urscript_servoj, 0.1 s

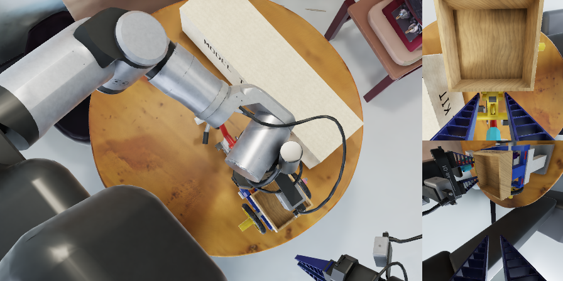R joints -61 -66 97 -70 18 -66 63, 250 -192 276, -23 78 -58, -14 -61 -78, 21. L joints -70 22 -86 -76 68 59 111, 319 -18 172, -2 -16 -99, -99 10 0, 41. Camera 166 -33 1312, 11 12 -99, 74 -67 0
servoj([-1.0579, -1.1516, 1.6977, -1.2261, 0.3080, -1.1521, 1.1053]) # right
rq_move(204) # right
servoj([-1.2162, 0.3892, -1.5067, -1.3182, 1.1830, 1.0254, 1.9338]) # left
rq_move(153) # left

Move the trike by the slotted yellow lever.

rq_move(202) # right
servoj([-1.2069, 0.3749, -1.5107, -1.2912, 1.1804, 1.0129, 1.9455]) # left
rq_move(152) # left
